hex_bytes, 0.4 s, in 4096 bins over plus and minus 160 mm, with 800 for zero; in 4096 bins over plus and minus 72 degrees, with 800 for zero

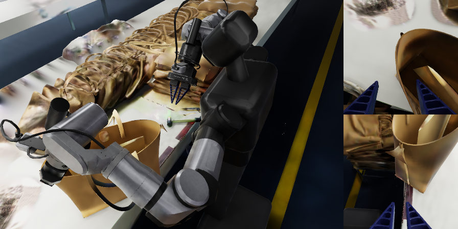R 7 608 654, -33 64 -70, -90 1 44, 16. L -345 589 330, -56 82 14, 24 0 97, 51. Camera 919, 0 72 69, 100 1 0

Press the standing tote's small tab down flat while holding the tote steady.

94F7879AC86986378FFFF7FB8077F57FC805801844
